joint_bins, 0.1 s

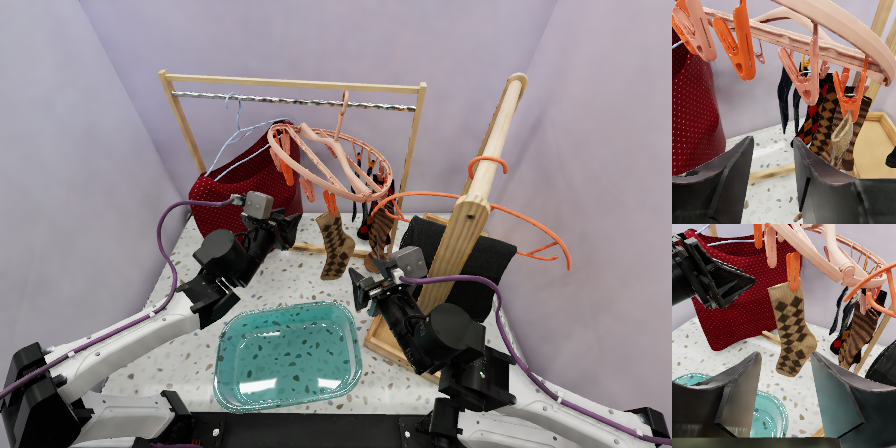R joints 67 40 49 1 41 -8, 204 -114 399, 89 44 12, 44 -90 2, 46. L joints -42 74 58 27 -17 1, 362 51 383, 90 -41 17, -42 -91 4, 38. Camera -121 -67 851, 69 2 -72, 1 -100 -1

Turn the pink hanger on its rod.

128 128 128 128 128 128 133 126 130 131 128 127 128 117
